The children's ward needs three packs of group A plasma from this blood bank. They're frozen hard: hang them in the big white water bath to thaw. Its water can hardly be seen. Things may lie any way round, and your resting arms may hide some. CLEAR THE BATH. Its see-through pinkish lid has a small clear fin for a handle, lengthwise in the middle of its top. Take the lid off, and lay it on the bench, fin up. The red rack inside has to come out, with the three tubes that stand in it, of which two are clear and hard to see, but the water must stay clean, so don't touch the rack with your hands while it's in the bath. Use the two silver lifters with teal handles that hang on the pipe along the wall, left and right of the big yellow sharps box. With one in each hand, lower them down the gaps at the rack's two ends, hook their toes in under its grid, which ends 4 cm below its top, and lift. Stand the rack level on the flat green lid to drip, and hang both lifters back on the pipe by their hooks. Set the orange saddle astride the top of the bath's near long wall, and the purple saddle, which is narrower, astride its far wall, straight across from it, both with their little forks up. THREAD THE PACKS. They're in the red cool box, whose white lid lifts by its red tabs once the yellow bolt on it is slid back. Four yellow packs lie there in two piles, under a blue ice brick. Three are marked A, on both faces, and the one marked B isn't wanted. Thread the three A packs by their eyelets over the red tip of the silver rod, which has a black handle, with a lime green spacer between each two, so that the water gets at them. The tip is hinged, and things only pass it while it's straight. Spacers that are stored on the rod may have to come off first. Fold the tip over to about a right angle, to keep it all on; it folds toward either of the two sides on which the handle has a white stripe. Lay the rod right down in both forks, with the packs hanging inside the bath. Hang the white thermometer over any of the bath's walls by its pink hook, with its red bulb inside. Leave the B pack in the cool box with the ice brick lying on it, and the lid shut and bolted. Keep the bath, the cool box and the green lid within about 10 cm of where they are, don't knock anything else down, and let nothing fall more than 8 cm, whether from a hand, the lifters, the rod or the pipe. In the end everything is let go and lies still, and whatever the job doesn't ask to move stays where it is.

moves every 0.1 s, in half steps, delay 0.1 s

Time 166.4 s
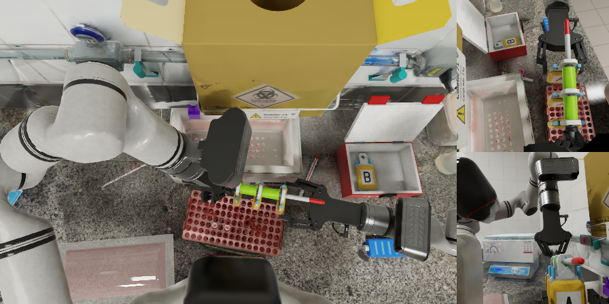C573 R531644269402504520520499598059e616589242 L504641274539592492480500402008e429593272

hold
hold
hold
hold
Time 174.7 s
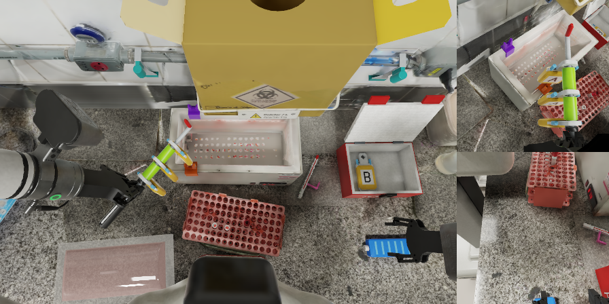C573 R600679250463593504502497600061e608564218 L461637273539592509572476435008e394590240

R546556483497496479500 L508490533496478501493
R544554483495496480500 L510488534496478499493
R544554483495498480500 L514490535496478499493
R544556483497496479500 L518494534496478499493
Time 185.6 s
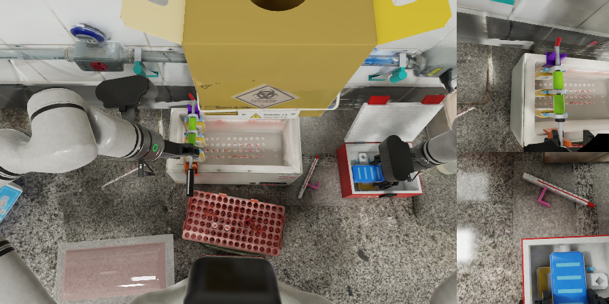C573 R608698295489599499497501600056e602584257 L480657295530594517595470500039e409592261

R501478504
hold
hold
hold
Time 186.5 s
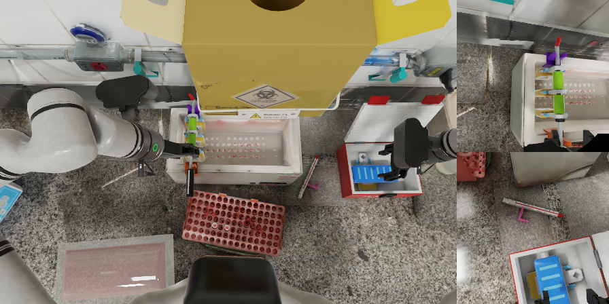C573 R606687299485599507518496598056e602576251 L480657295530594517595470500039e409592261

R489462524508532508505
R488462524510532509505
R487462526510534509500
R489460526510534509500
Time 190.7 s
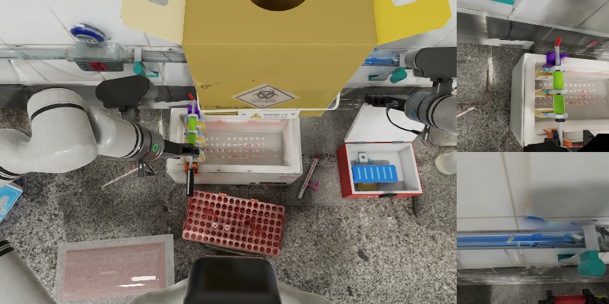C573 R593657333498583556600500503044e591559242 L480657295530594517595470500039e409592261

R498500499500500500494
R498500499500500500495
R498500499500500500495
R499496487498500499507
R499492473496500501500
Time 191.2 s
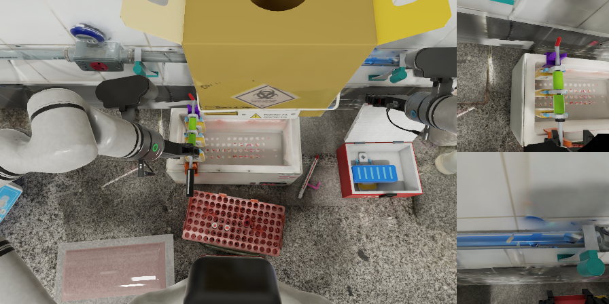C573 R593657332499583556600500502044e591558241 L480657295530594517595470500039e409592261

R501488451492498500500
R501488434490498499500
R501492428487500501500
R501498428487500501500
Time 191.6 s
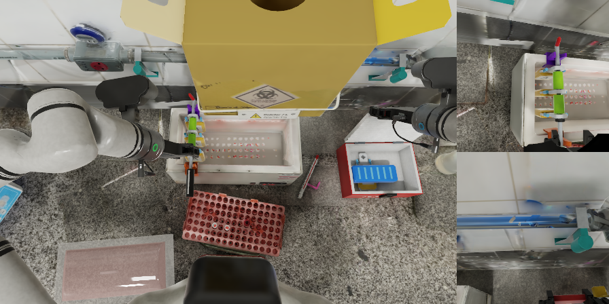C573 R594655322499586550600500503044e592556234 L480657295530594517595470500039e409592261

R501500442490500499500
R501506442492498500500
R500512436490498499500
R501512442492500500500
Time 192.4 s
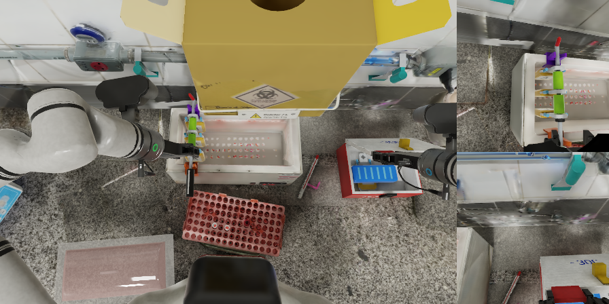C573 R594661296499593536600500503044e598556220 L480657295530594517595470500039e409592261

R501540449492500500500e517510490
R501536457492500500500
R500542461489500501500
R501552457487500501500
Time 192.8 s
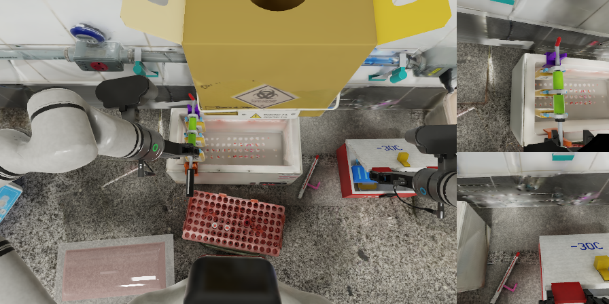C573 R595668286499595530600500503044e600557219 L480657295530594517595470500039e409592261

R502548463492502500500
R500552469492502500500
R500560467487500501500
R500544477492502500500
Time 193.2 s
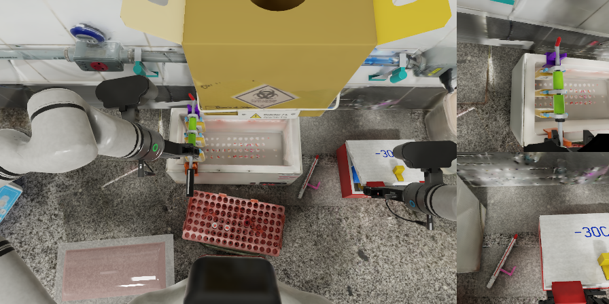C573 R595679279499597523600500504044e597556226 L480657295530594517595470500039e409592261

R501542482492502500500
R501552482490500499500
R500552484492502500500
R501546488492500500500
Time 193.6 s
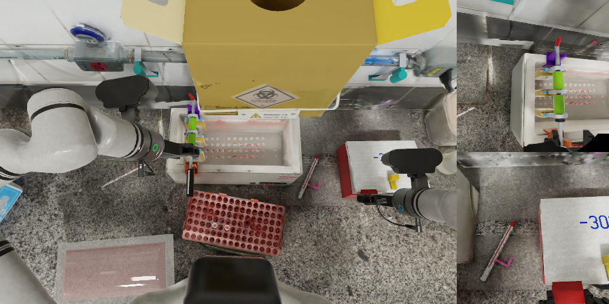C573 R595689276500598518600500503044e595559237 L480657295530594517595470500039e409592261

R500532492494500500500
R500522492
R500512494496500499516
R500506494496500499516
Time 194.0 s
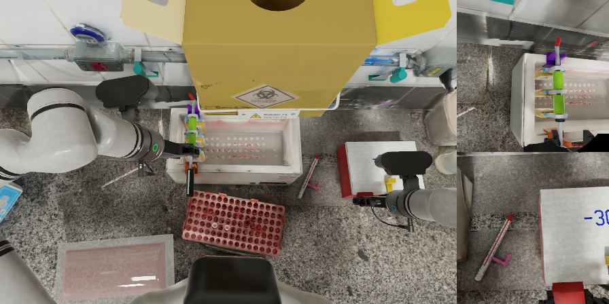C573 R595694275499599515600500503046e595562243 L480657295530594517595470500039e409592261

R502500501500500500511
R503500503
R504500501
R504500501
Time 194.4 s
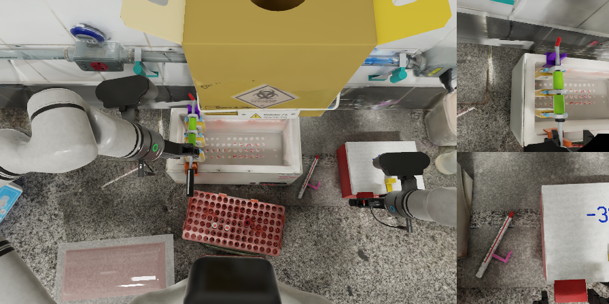C573 R594695274499599514600500503059e595561243 L480657295530594517595470500039e409592261

hold
R504450501
R502402501
R494428513
R493476513
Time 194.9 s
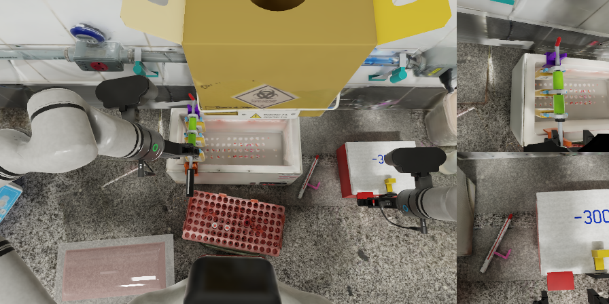C573 R595684274500599513600500502059e595557234 L480657295530594517595470500039e409592261

hold
hold
hold
R522498518500500500494
R546498539500500500494
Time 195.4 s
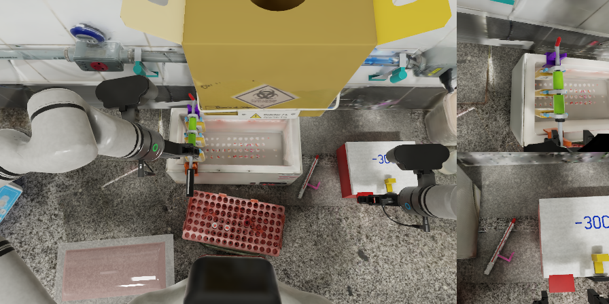C573 R596682276500599515600500504058e596557232 L480657295530594517595470500039e409592261

R552500537498504501492
R550504530496504501488
R551506534498502501488
R542506528498502501492
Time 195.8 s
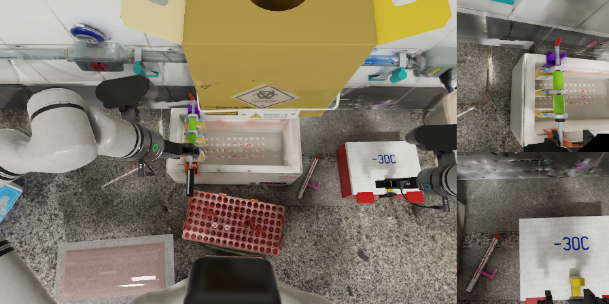C573 R606681285499599515600500504046e598561236 L480657295530594517595470500039e409592261

R523524508496504499495
R508538502
R500538500
R501532498
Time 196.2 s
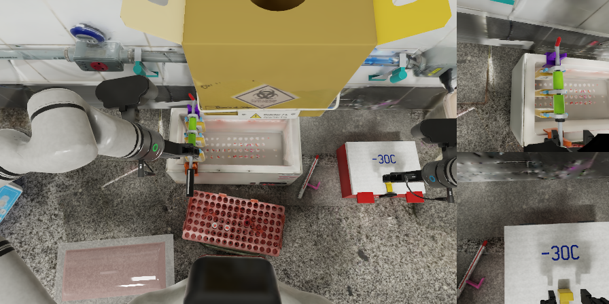C573 R611686288500599514600500503039e599564242 L480657295530594517595470500039e409592261

R499524498
R497518495
R497508497499498502494
R497504497499498502494
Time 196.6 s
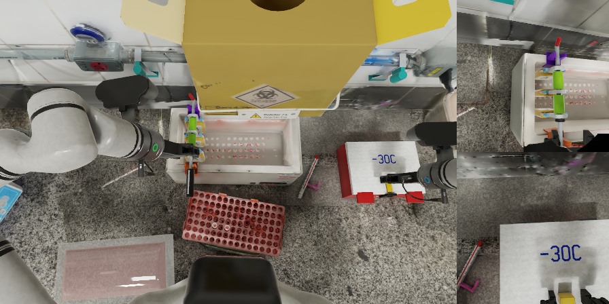C573 R612689288500599514600500503038e600566244 L480657295530594517595470500039e409592261

R499502498500500500488
R498500499500500500488
R498500499500500500488
R498500499500500500488
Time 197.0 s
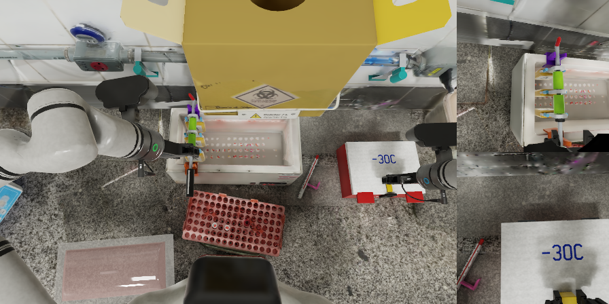C573 R611690288500599514600500503024e600567244 L480657295530594517595470500039e409592261

R500500500500500500488
R500500500500500500489
R500500500500500500494
R500500500500500500494
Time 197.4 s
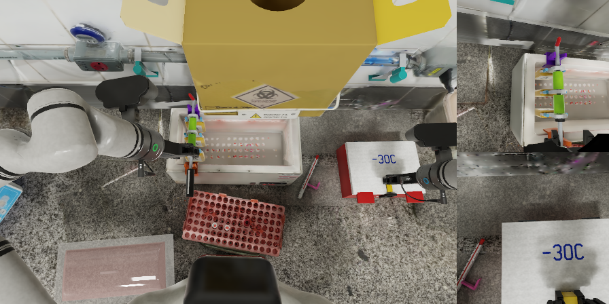C573 R611690288500599514600500503020e600567244 L480657295530594517595470500039e409592261

R500500494500500500494
R501500488500500500504
R500500484
R501500482
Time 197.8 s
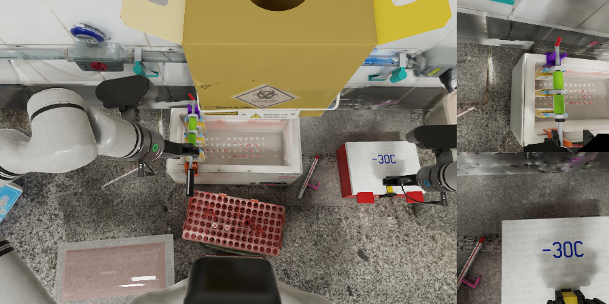C573 R611690287500599514600500503020e600566243 L480657295530594517595470500039e409592261

R502500486
R501500490
R502500494500500500519
R501500496500500500519
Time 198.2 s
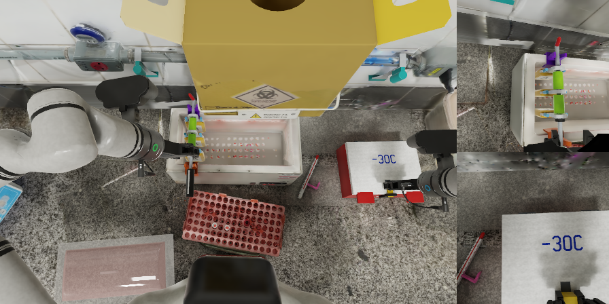C573 R611690285500599514600500503022e601565241 L480657295530594517595470500039e409592261

R499502498498500499513
hold
hold
hold
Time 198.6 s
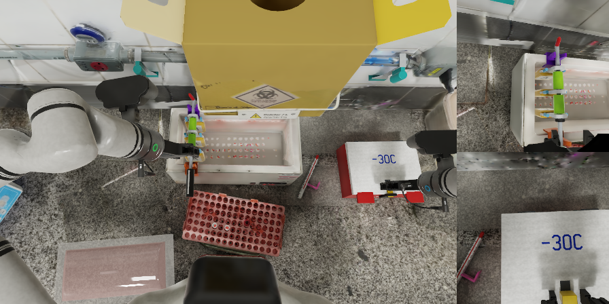C573 R611690284500599514600500503037e600565241 L480657295530594517595470500039e409592261

hold
R500458500
R500416500
R500438508
R498480506
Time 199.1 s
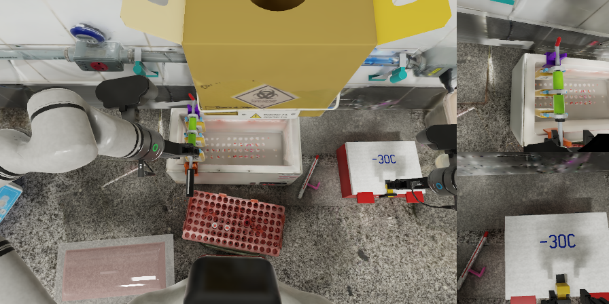C573 R611681284500599513600500503037e600562237 L480657295530594517595470500039e409592261

hold
hold
hold
R470504496502508501500
R440508492502514501500
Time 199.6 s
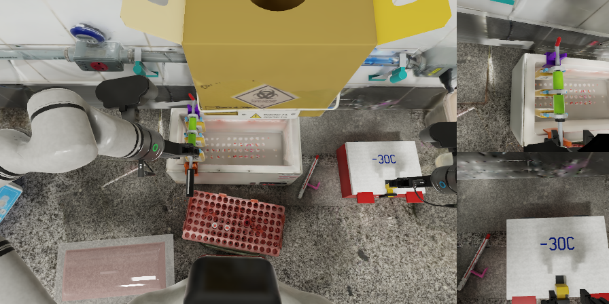C573 R610680284500599513600500501037e599561235 L480657295530594517595470500039e409592261

R426508497502510499500
R452504502503504497500
R452506502502506499494
R439512496502514499494
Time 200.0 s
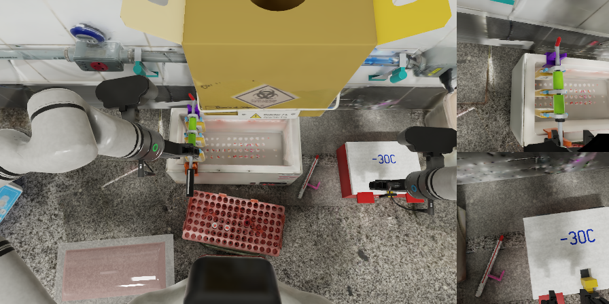C573 R599681282502599515600499491037e593558237 L480657295530594517595470500039e409592261

R429514496503510497500
R452508500
R455512498502506499495
R442520493502516499495
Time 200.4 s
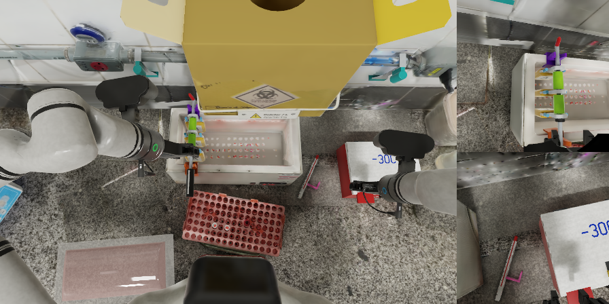C573 R587684281504599516598499483031e583555242 L480657295530594517595470500039e409592261

R432524492503512497500
R457516497501506496500
R460522496501506498500
R445530498504514499500
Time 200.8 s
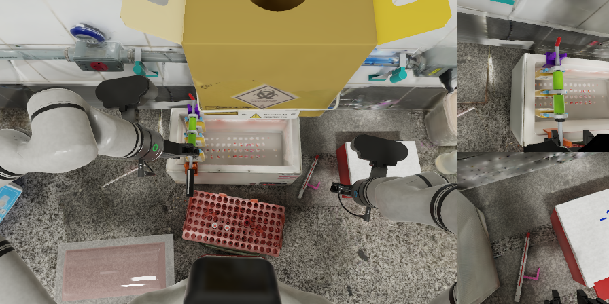C573 R576688281507598518596498473028e568555249 L480657295530594517595470500039e409592261

R442534493505512497500
R460524496503506497500
R468522498502506499500
R468522502504508499500
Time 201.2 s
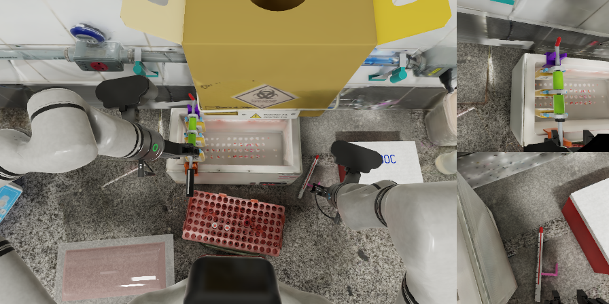C573 R566693280509598520593499465028e553559254 L480657295530594517595470500039e409592261

R471522499502506499500
R478518498501506498500
R481514501502504501500
R485510502502502501500
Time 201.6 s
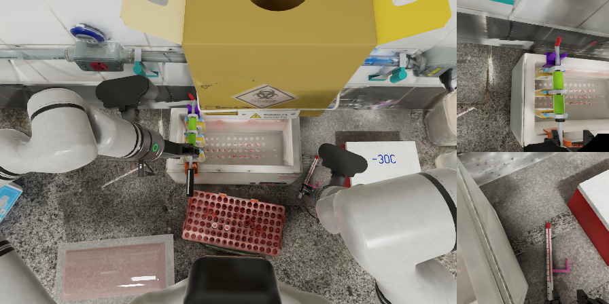C573 R560697281510597522591499459028e544563256 L480657295530594517595470500039e409592261

R488510499500504500500
R489508501
R490506499502502499500
R490506499
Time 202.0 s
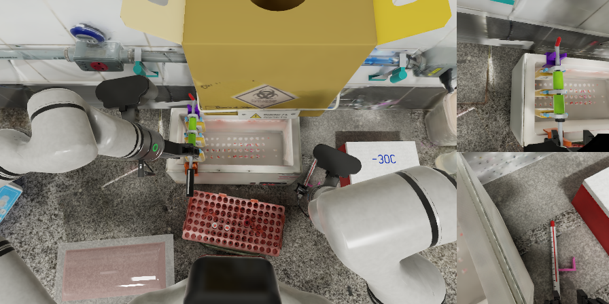C573 R558699281511597522590500457028e541565256 L480657295530594517595470500039e409592261

R490508497
R492506500500502500500
R493504502
hold
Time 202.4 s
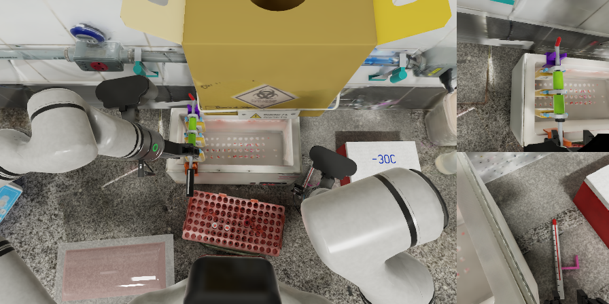C573 R557700281511597523590500456028e538567256 L480657295530594517595470500039e409592261

hold
hold
R501530502
R504560507
R506546500
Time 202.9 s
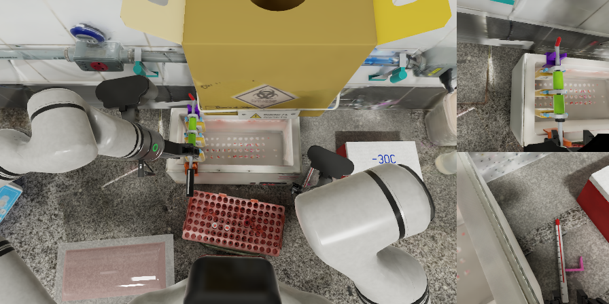C573 R556704282511597524590500456028e537570258 L480657295530594517595470500039e409592261

R505526495
R500522500
R501520498
R501516496
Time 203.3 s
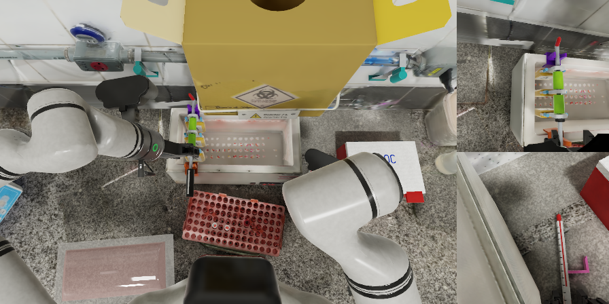C573 R557710282512597523590500456028e535577263 L480657295530594517595470500039e409592261

R501508498500498500472
R501502498500498500472
R501502498500500500485
R501502498500500500492
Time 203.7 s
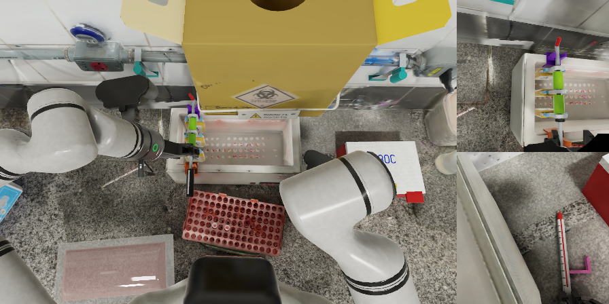C573 R557711282511597523590500457009e535578263 L480657295530594517595470500039e409592261

R501500498500500500492
R501500498500500500492
R501466498499500502492
R501432498499502504492
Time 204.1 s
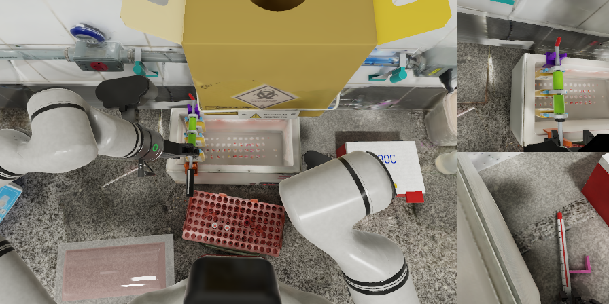C573 R557710281511597523590500457009e537576263 L480657295530594517595470500039e409592261

R495416497494508515492
R489416489489514524492
R491418487486520529492
R489420487485520531492
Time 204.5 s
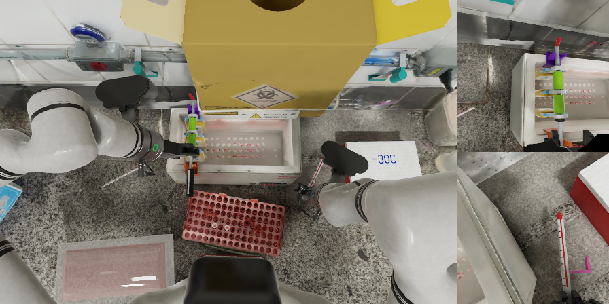C573 R556694278502599515587506451009e554561255 L480657295530594517595470500039e409592261

R489420493487520532492
R489422493485520531492
R488426497483520533492
R488428497483520533492
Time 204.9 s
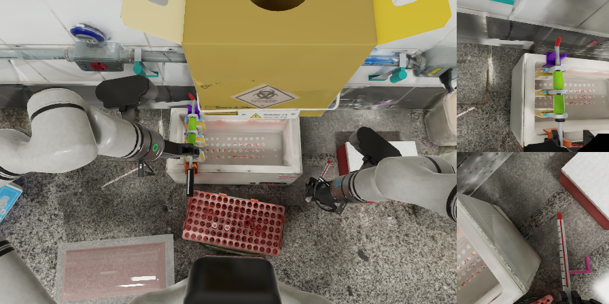C573 R554678276481598505577518439009e579554243 L480657295530594517595470500039e409592261

R490430499484520531492
R489432503482518530492
R488434507482518530492
R488436507482518530492
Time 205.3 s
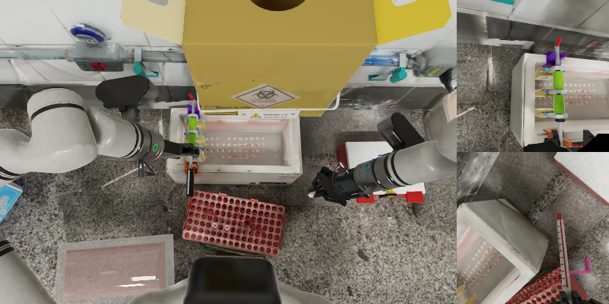C573 R552664276460592496563525426009e590556238 L480657295530594517595470500039e409592261

R489436510482518530492
R489438511480518528492
R486442513480518528492
R484446514480518530492
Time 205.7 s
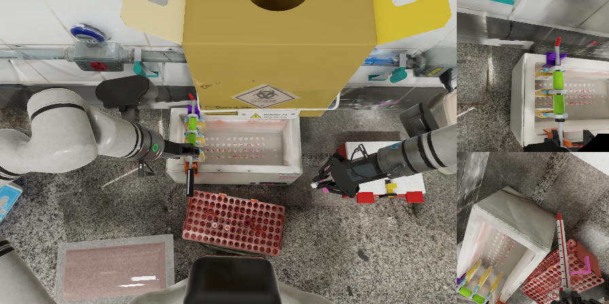C573 R549650279440580491547526416009e593559241 L480657295530594517595470500039e409592261

R485452517480518530492
R485454517480518528492
R485460519480518528492
R482466522482516530492
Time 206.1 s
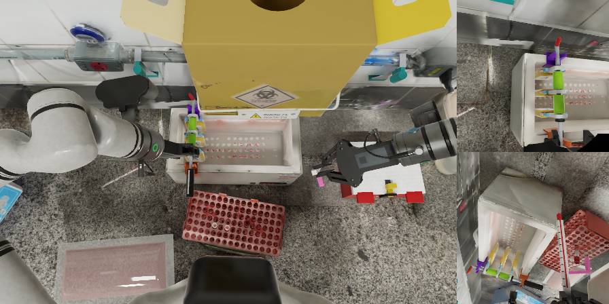C573 R546639283424564490530522407009e595564246 L480657295530594517595470500039e409592261

R479476523480516530492
R479482525478518527492
R479490525481516526492
R481496524486512523492
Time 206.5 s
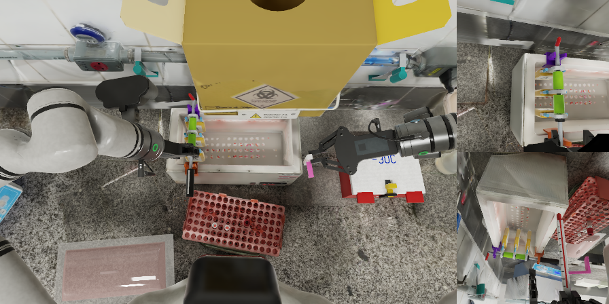C573 R542634289411545493514513402009e597571252 L480657295530594517595470500039e409592261

R485500519487510517492
R488500513490510514492
R491500512493508511492
R491502510494506509492
